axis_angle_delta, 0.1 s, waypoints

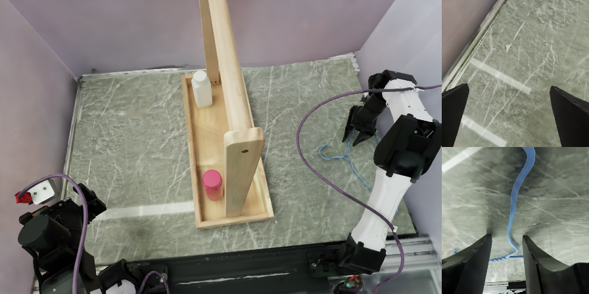R 386 -443 12, -15 9 -98, -51 -86 0, 36. L 204 413 183, 79 43 -44, 47 -88 0, 86. Camera 46 33 833, 40 -2 -92, -8 -100 -2

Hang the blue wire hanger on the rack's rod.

right position: 0.0 0.0 -0.3; rotation: -0.99 -0.12 -0.02 0.5; gripper: 3.6
left position: 0.0 0.0 0.0; rotation: 0.26 -0.23 -0.94 0.7
